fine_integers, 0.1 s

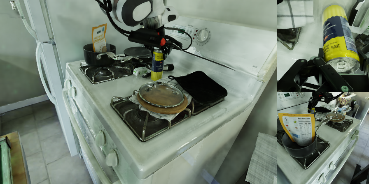R 730 109 122, 45 14 -88, -29 96 0, 58. Camera 222 -372 353, 54 65 -53, 79 -61 5
73020,10938,12194,-3884,26211,1041,5766

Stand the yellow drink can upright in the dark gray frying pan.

72803,10907,12199,-3902,26288,992,1790
